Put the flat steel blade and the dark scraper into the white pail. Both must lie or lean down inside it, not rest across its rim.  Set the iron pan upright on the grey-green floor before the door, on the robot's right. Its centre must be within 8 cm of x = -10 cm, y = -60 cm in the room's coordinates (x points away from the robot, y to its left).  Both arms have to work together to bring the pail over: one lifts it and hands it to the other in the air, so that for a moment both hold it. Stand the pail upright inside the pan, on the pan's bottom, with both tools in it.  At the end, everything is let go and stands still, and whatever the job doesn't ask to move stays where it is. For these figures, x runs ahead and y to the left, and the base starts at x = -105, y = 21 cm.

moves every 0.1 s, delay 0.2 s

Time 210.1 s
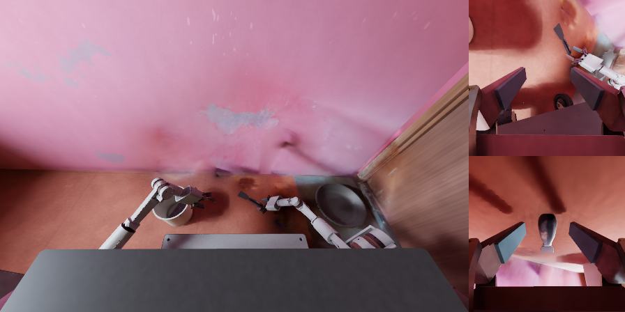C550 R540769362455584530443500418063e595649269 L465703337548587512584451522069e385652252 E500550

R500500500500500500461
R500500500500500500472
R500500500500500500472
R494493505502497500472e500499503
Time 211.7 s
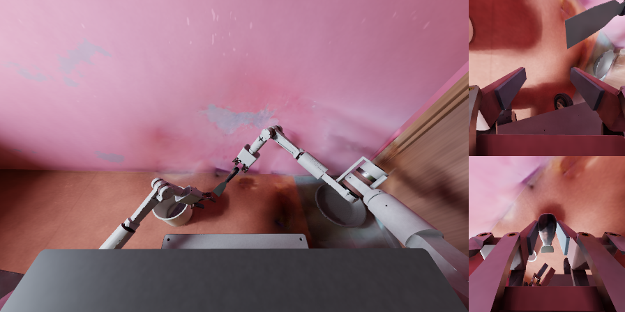C550 R499684377465593507580534450029e592617313 L465703337548587512584451523069e385652252 E500550

R526456498512477478490e498460522
R522467500509484483490e500467516
R512479499504491491490e504474515 L500498499e500505501
R503491499501497497490e507485515 Le500515503
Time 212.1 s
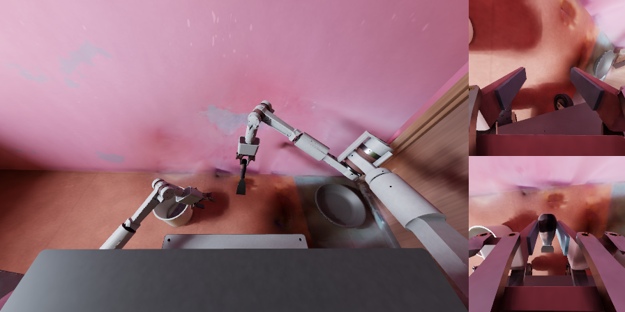C550 R511665375496598517600505493029e590602322 L465704337548587512584451522069e385652252 E500550

Re508490515 L500504500e500519503
Re509490515 L500506500e500520503
Re509490515 L500505500e500520503
Re509490515 L500503500e500520504
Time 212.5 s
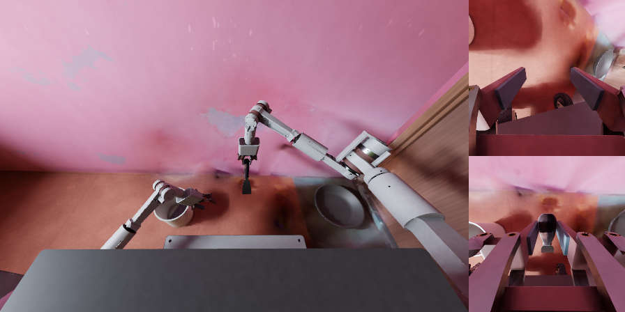C550 R512665375501598520600499500029e589602324 L464707336548587512584451524069e386652250 E500550

Re509490515 Le499520504
Re509490515 Le499520504
Re509490515 Le500520504
L476509503499498504500e493498499
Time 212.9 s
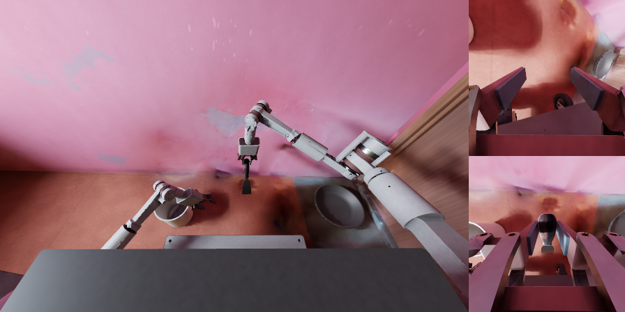C550 R512665375501598520600499500029e589603324 L464708336548587513584451524069e384652249 E500550

L415527509495493514500e474494499
L350537510492488522500e454487498
L400521506495491514500e469491498
L394511501494490514500e469488499
L359506496492487518500e459483498
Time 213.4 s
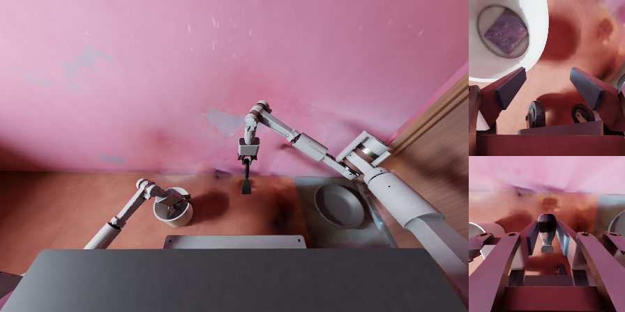C550 R512665375501598520600499500029e589603324 L426719339528596510588470536069e374649248 E500550

L388498497495489515500e467486498
L455497498498496506500e487494499
L492499500
hold
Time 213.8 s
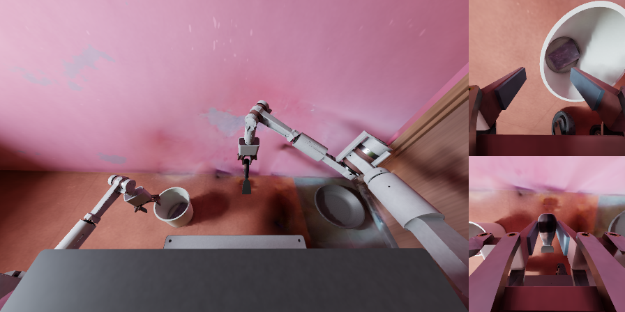C550 R512665375501598520600499500029e589603324 L382720337507600504586492551069e362644248 E500550

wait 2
L501518500e504502499
L503552500e512505498
L504557496e513506498
L503529494e507503498
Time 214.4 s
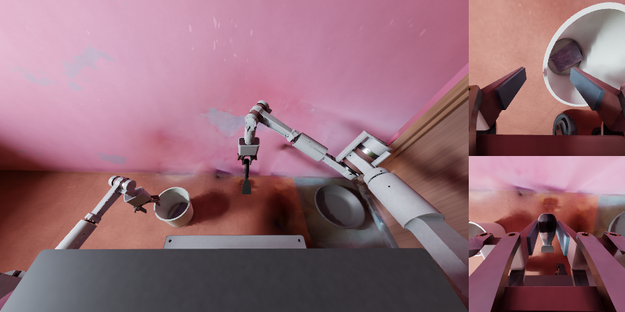C550 R512665375501598520600499500029e589603324 L381727338507600505586492551069e362645248 E500550

L501504499
hold
hold
hold
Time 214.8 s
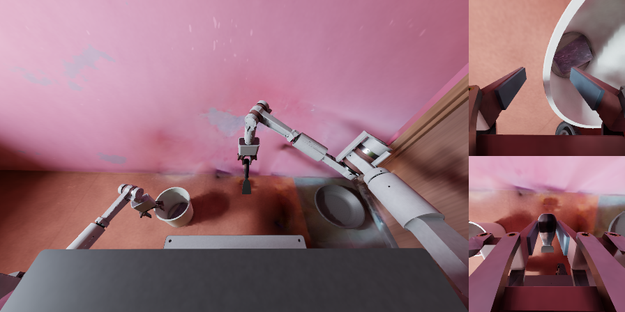C550 R512665375501598520600499500029e589603324 L382738336507600503586492551069e365646247 E500550

hold
L500500500500500500460
L500500500500500500460
L500500500500500500460
L500500500500500500460
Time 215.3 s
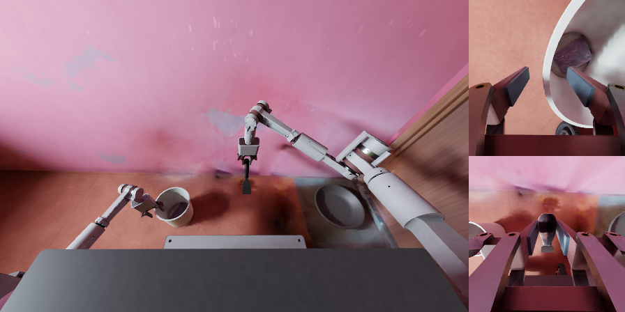C550 R512665375501598520600499500029e589603324 L382738337507600504586492551051e365646247 E500550

L500500500500500500475
L500500500500500500490
hold
hold
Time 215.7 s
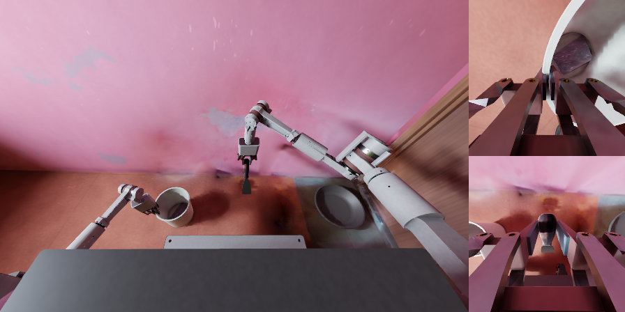C550 R512665375501598520600499500029e589603324 L382738337507600504586492551005e365646247 E500550

L505484501e499499500
L512456501e497498501
L513451502e496498502
L506476502e498498502
L501495501
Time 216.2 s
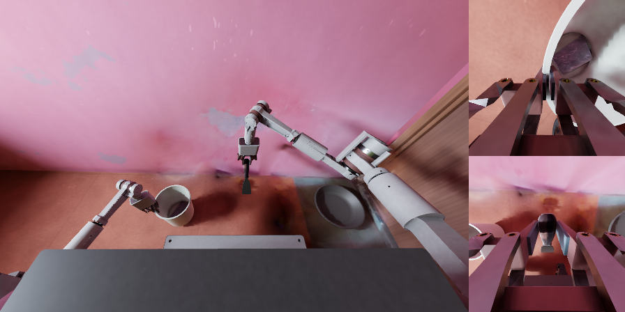C550 R512665375501598520600499500029e589603324 L386725336507600503586493550005e365646248 E500550

hold
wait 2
L514504503499501499496e506502506
L552512509497501497496e525507521
L599516516495502495496e550510539
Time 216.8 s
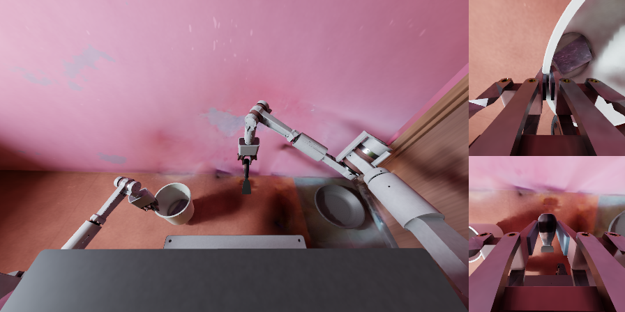C550 R512665375501598520600499500029e589603324 L387724337507600503586493551005e369646252 E500550

L637509522495506495496e570506554
L656492527498509497496e583497562
L657475528502512500496e588485563
L635463524505512503496e580475555
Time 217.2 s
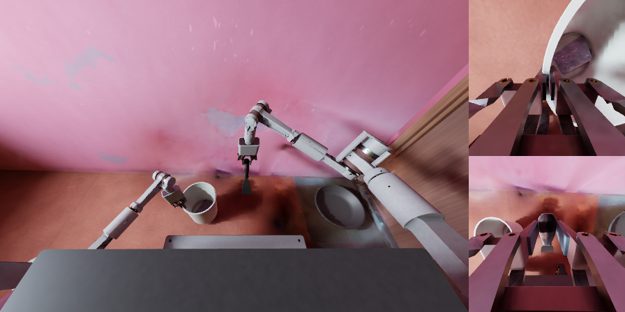C550 R512665375501598520600499500029e589603324 L431729344512599496588492547005e387647266 E500550

L603462519506510504496e563473542
L561473512505506502496e539481524
L524487505503502500496e515492508
L504498501
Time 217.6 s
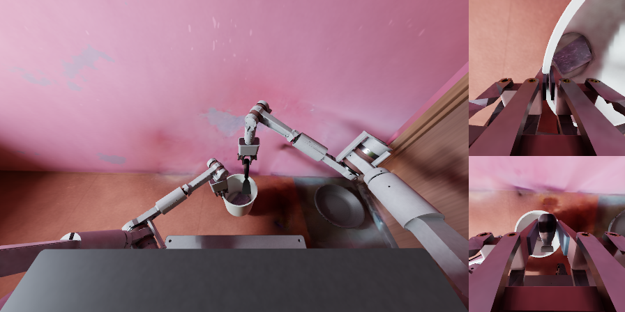C550 R512665375501598520600499500029e589603324 L483715353508600501594492532005e417640287 E500550

hold
hold
hold
hold
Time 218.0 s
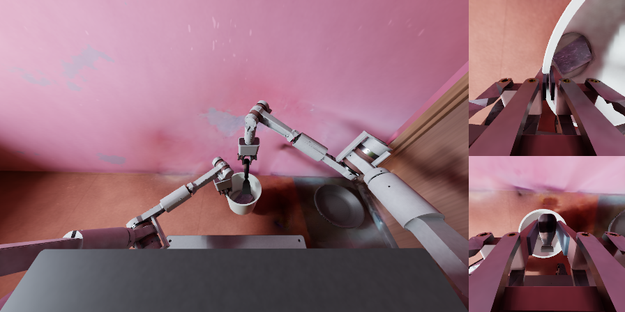C550 R512665375501598520600499500029e588604323 L486714354508600502595492532005e420638288 E500550

R499514503500504501490e498509495
R499552508500514503490e490530482
R505594504500524502490e482551465
R514618490499527500490e478558454
R518614474498522498490e479551453
R515578473497513497490e485532466
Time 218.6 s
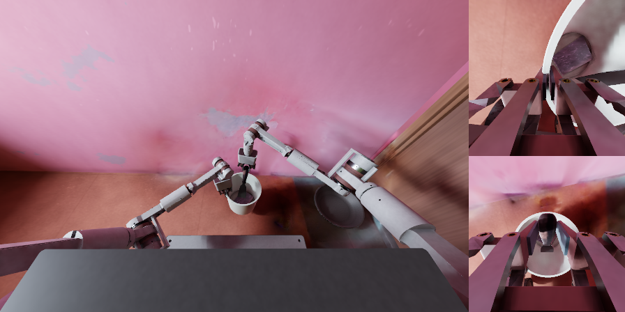C550 R514692379503598521597502474029e584616315 L486714354508600502595492532005e420638288 E500550

R505531485498505499490e493512486
R500505496
hold
hold
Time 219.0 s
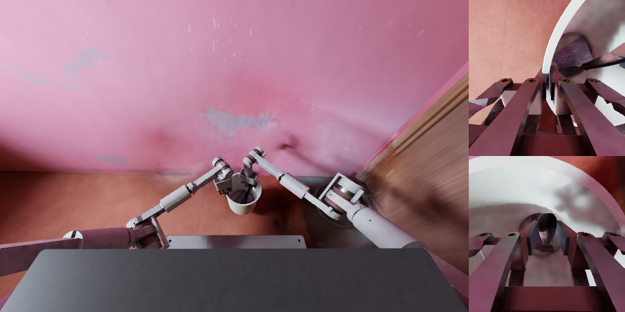C550 R519719371509598517591499458029e579629302 L486714354508600502595492532005e420638288 E500550

hold
R500500500500500500518
R499501500500500500518
R500501500500500500516
R500500500500500500505e496503495
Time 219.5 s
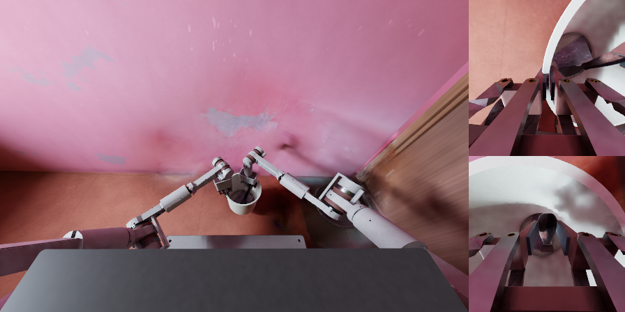C550 R518719371509598518591499458036e579629302 L486714354508600502595492532005e420638288 E500550

Re496503495
R498500499
hold
hold
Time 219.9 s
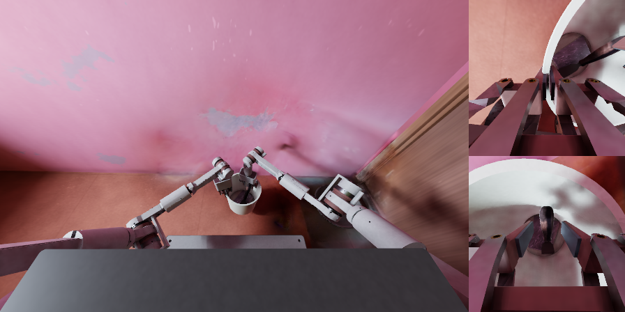C550 R518718371508598518591500458046e578630301 L486714354508600502595492532005e420638288 E500550

hold
R499498495499501501500e501502497
R496493483498504503500e505507492
R495486471496509505500e511513486
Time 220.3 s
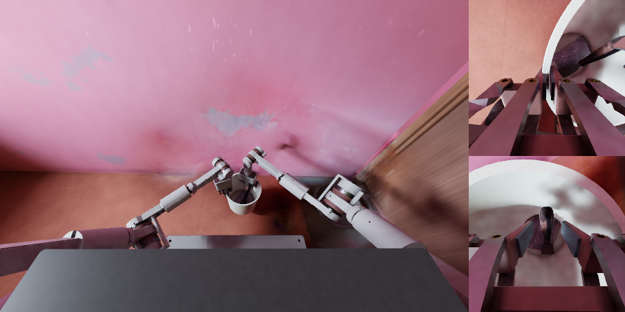C550 R518718371509598518591500458046e579630301 L486714354508600502595492532005e420638288 E500550

R497478463495512507500e515516480
R503472459495514508500e519519476
R510468460496516508500e520520473
R518467463497517506500e519518472
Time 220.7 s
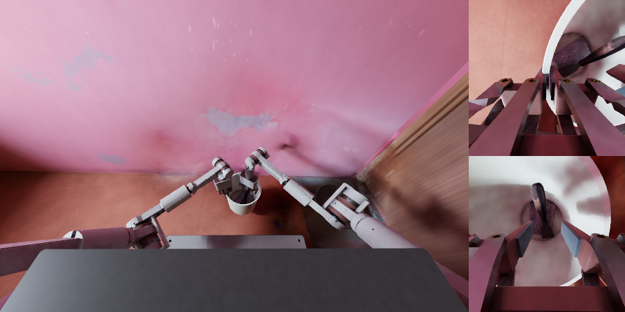C550 R516711357502599511583504445046e583635295 L486714354508600502595492532005e420638288 E500550

R520471470498515504500e516514476
R519477477498512503500e513511480
R513486487499507502500e509506487
R505495496e504502495
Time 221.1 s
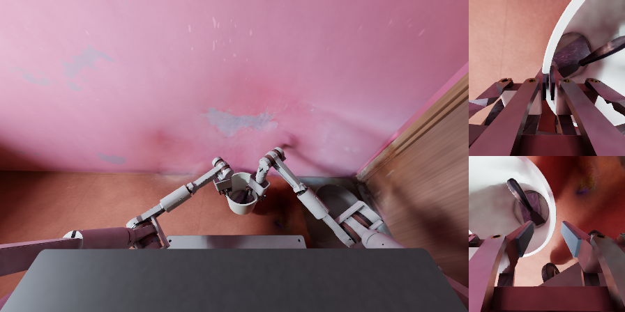C550 R523698343496600506568507427046e590642285 L486714354508600502595492532005e420638288 E500550

R502499499
hold
hold
hold
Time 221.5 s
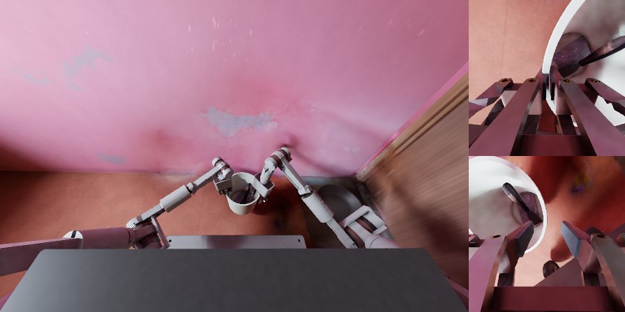C550 R525695340495600506565507424046e592644282 L486714354508600502595492532005e420638288 E500550

R499511503e499501497
R496537507e498503493
R497556507e497505490
R499546503e497504492
R501520498e498501497
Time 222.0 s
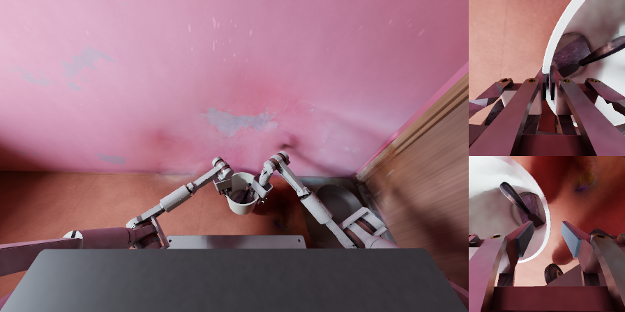C550 R525709344495600507564508424046e592645280 L486714354508600502595492532005e420638288 E500550

R501504499
hold
hold
hold
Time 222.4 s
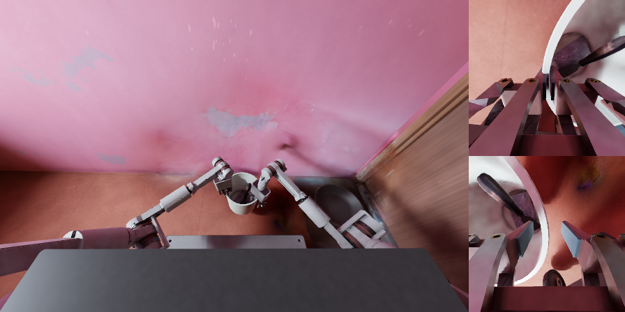C550 R525715343496600506564507423046e592646278 L486714354508600502595492532005e420638288 E500550

R500499500500500500460
R500499500500499500460
R500500500500500500466
R500500500500500500485
hold
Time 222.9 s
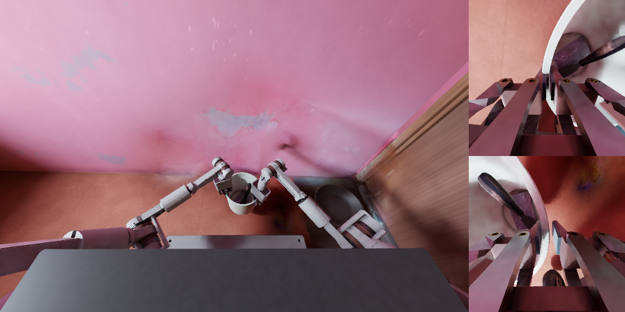C550 R525714343496600506564507424010e592645279 L486714354508600502595492531005e420638288 E500550

hold
hold
hold
hold
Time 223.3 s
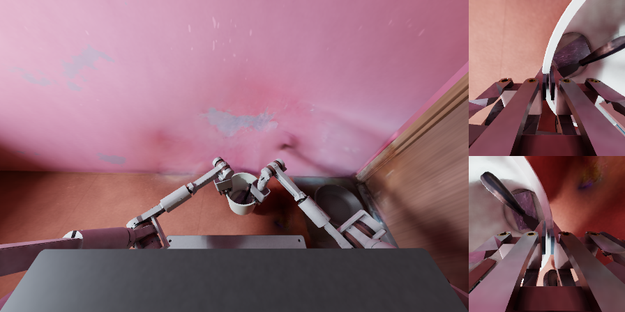C550 R525714343495600506564507424005e591645279 L486714354508600502595492531005e420638288 E500550

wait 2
L500500500500500500540
L500500500500500500540
L500500500500501500534
L500500500500501500515e496497505
Le496497505
hold
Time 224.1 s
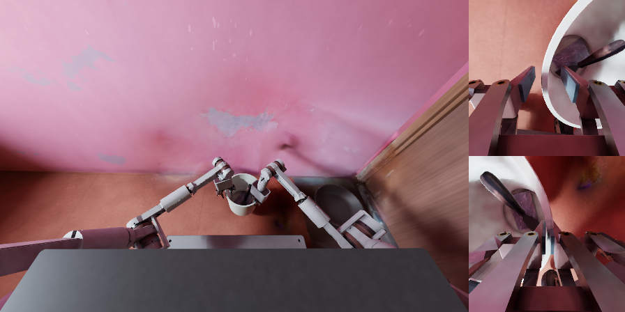C550 R525715342496600505565507424005e591646278 L486714354508600502594492532044e420638288 E500550

hold
hold
L501481500e501497503
L501448500e505495506
L501443500e505494506
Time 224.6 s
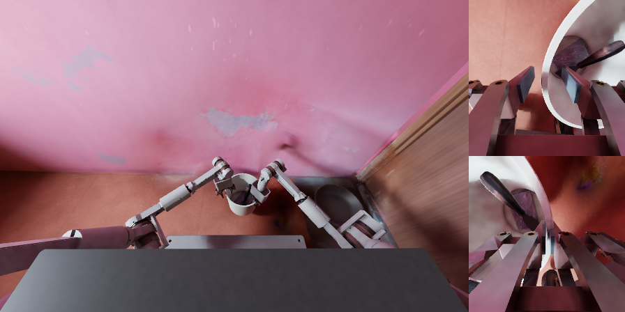C550 R525715342496600505565507424005e591646278 L486712354508600502595492531045e419638289 E500550

L502472501e503497504
L501494501
hold
hold
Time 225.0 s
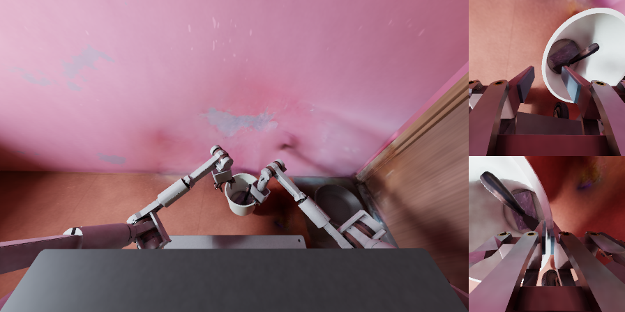C550 R525715342496600505565507424005e592646278 L486696354508600503595492531045e420636291 E500550

hold
R509501502499504500496e503500500
R534505508497514500496e515501496
R568509513496526500496e531502489
R601509515495537500496e545502482
R626507512495545500496e555499477
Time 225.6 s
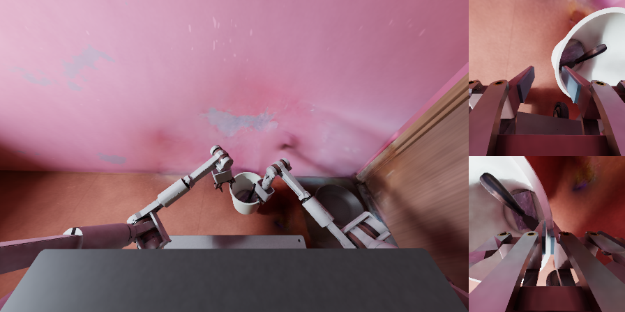C550 R535716345496600503553505415005e597646277 L486696354508600502595492531045e420636291 E500550

R645501508497549499496e562495473
R657492500499550497496e564490470
R656481493500549496496e562485470
R643472488502544496496e555481472
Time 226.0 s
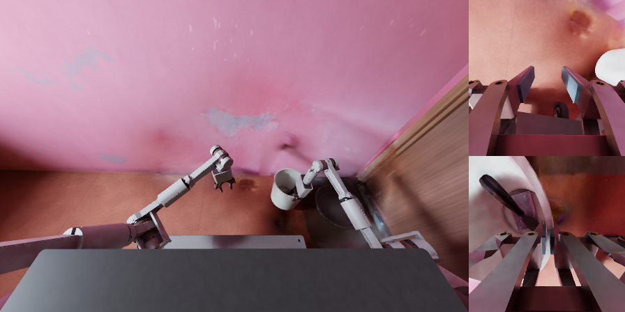C550 R599717350498600500476500403005e622644266 L486696354508600502595492531045e420636291 E500550

R622468486504536496496e546481475
R594471486503527496496e535483480
R556481490502516497496e521489489
R521492496501505499496e508495494
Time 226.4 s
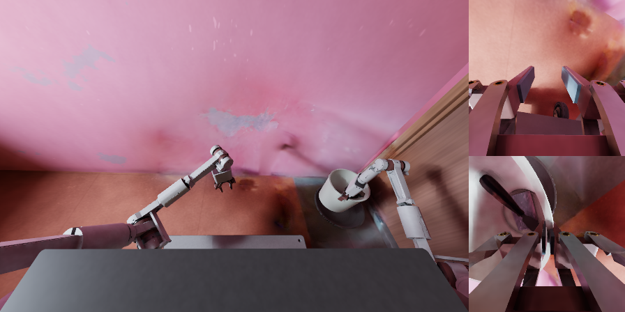C550 R647706345504600503430505428005e640638257 L486696354508600502595492531045e420636291 E500550

R504498499
hold
hold
hold
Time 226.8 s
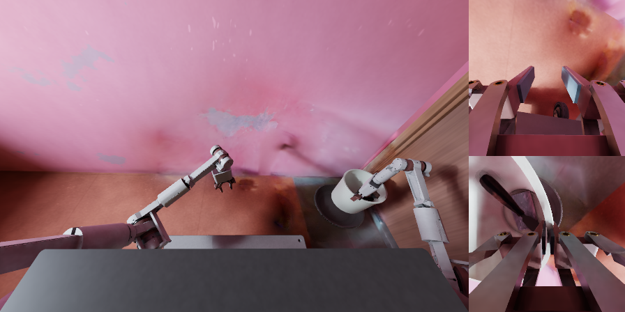C550 R656703344505600504424507435005e645636254 L486696354508600502595492531045e420636291 E500550

hold
R501509502e496502500
R502533507501501500496e487508502
R500559507e477513504
R495573500e471515505
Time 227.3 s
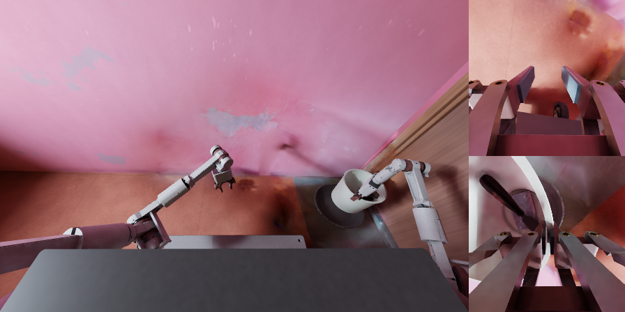C550 R657706345506600505424508435005e643637255 L486696354508600502595492531045e420636291 E500550

R492569495e472514504
R491547494498500501496e481509503
R495519496e493503502
R499502499
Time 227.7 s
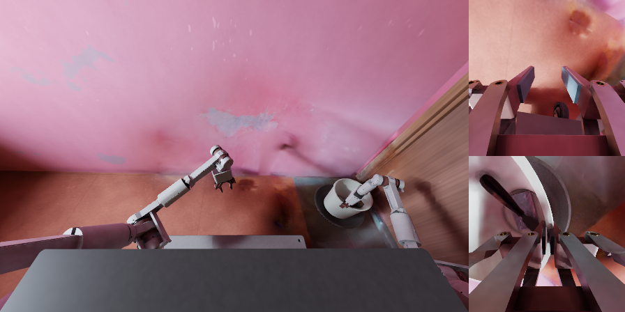C550 R656734345506600504424507435005e634642256 L486696354508600502595492531045e420636291 E500550

hold
hold
hold
R500501500500500500540
R500501500500500500540
